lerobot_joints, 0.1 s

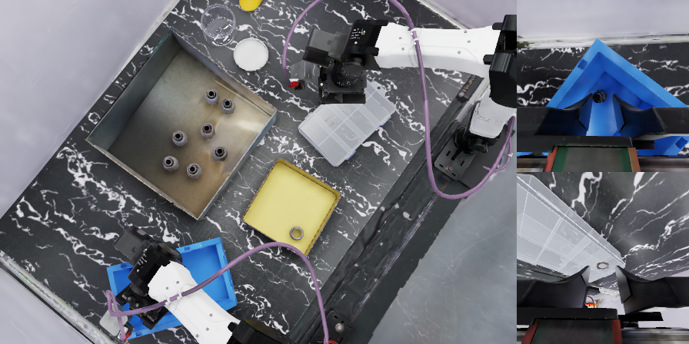R joints 17 106 75 -59 0 -20, 294 -227 63, 1 0 -100, 60 -80 1, 56. L joints 2 118 84 -59 -50 -87, 366 426 62, -6 76 -65, 100 1 -8, 43. Camera 274 166 1027, 8 -11 -99, -80 -59 0
{"right_j1.pos": 17.2, "right_j2.pos": 105.7, "right_j3.pos": 75.1, "right_j4.pos": -58.9, "right_j5.pos": -0.4, "right_j6.pos": -19.6, "right_grip.pos": 61, "left_j1.pos": 2.1, "left_j2.pos": 117.9, "left_j3.pos": 84.3, "left_j4.pos": -59.2, "left_j5.pos": -50.4, "left_j6.pos": -87.4, "left_grip.pos": 47}

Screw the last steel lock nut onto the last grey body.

{"right_j1.pos": 17.1, "right_j2.pos": 106.5, "right_j3.pos": 73.9, "right_j4.pos": -58.4, "right_j5.pos": -0.2, "right_j6.pos": -19.1, "right_grip.pos": 61, "left_j1.pos": 1.9, "left_j2.pos": 118.4, "left_j3.pos": 82.1, "left_j4.pos": -57.7, "left_j5.pos": -49.3, "left_j6.pos": -86.9, "left_grip.pos": 46}
